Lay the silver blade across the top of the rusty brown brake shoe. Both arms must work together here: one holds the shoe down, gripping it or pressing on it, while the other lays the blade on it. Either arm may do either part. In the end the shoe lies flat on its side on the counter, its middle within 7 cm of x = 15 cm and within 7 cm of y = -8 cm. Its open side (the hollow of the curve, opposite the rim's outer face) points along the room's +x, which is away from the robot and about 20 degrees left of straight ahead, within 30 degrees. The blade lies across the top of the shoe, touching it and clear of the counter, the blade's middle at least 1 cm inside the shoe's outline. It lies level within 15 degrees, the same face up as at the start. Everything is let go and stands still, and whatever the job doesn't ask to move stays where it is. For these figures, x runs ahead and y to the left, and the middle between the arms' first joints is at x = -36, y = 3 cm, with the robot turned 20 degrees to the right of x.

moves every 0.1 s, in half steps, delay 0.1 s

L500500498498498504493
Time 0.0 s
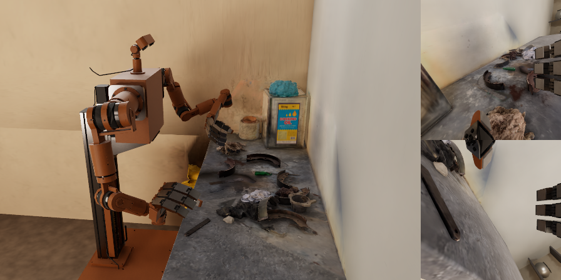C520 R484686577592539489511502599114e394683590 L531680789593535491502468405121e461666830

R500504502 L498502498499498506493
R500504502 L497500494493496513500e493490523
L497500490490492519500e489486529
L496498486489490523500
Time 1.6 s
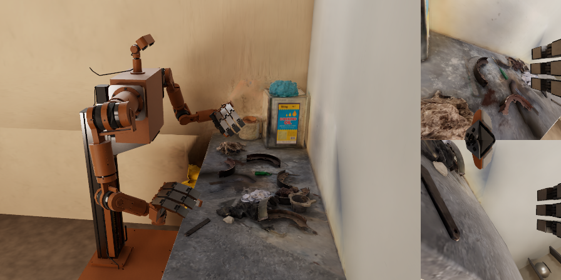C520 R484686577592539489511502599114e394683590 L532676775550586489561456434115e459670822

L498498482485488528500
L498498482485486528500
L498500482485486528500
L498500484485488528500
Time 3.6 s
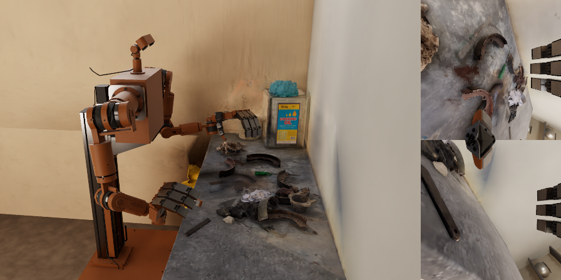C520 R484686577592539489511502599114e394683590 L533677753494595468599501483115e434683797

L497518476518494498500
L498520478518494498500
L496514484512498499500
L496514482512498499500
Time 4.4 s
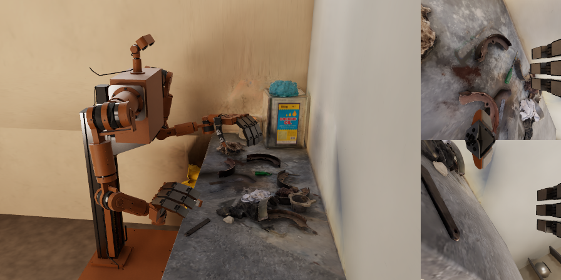C520 R484686577592539489511502599114e394683590 L534683743499599488600500492115e427683790

L496514486512496499500
L496514482512496499500
L496514482514496498500
L496512484512498499500
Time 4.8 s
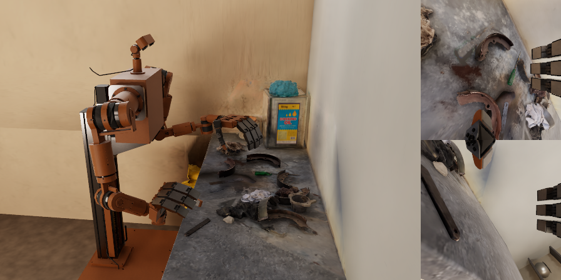C520 R484686577592539489511502599114e394683590 L534685740501600496600499496115e424683787

L498512486512498499500
L499512488510498499500
L497510492508498499500
L495508493508498499500
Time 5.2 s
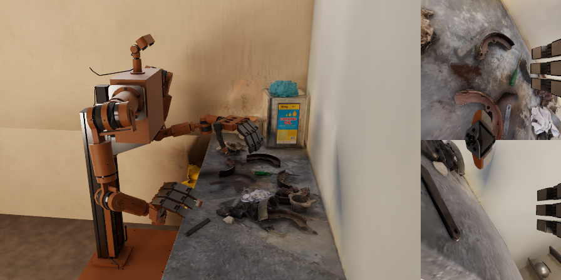C520 R484686577592539489511502599114e394683590 L534687737501600503600499498115e423682785

L495508493508498499500
L497508492508500499500
L497508492508500499500
L497508492506498499500e492498485
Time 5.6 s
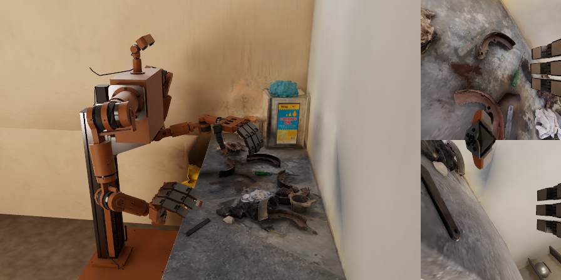C520 R484686577592539489511502599114e394683590 L534688735502600508600498500115e421682783

L497508494e492498487
L496506496506500499500
L496506496506500499500
L496506496
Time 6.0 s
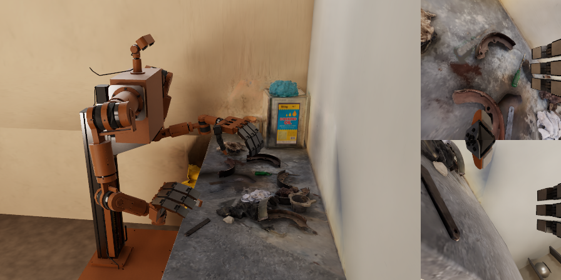C520 R484686577592539489511502599114e394683590 L534689733502599510600498502115e421682780

L496506496504500500500
L498506496506500499500
L498506498
L496506498504500500500
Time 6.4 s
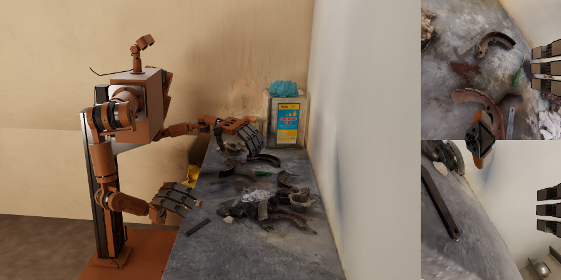C520 R484686577592539489511502599114e394683590 L534689732502599512600498502115e420681779

L496504496
L496504496504500500500
L496506496506500499500
L498506498
